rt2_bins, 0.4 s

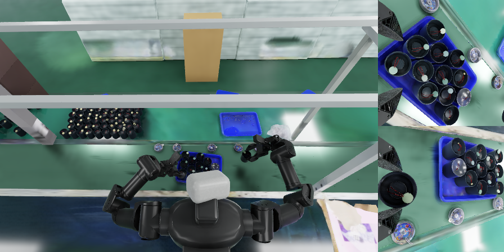R 489 -315 155, 7 55 -83, 99 -13 0, 62. L 388 135 147, 36 -44 -82, -78 -63 0, 82. Camera -143 42 1420, 57 3 -82, 2 -100 -3

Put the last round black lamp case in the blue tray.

0 136 215 126 129 129 186 194 124 132 128 127 128 128 28
